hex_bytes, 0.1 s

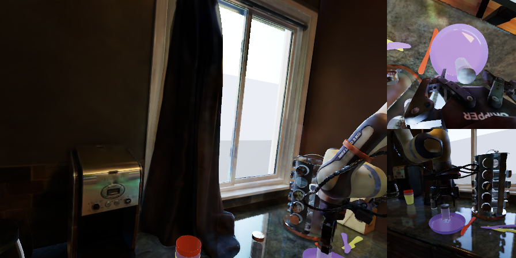R 501 437 665, 1 100 1, -66 1 -75, 88. Camera 525, 1 10 100, 100 -8 0

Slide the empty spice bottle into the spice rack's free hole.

8007FF80F800800800000
